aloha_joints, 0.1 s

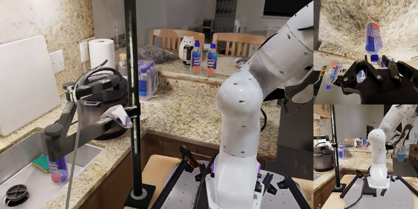R joints -108 38 77 -148 -141 189 71, 432 -3 328, 59 37 -72, -55 84 -2, 55. Camera -768 47 823, 87 24 -43, 27 -96 0
[-1.885, 0.664, 1.345, -2.582, -2.465, 3.293, 1.237, 0.63]

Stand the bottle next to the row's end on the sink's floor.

[-1.858, 0.770, 1.298, -2.582, -2.489, 3.238, 1.209, 0.62]
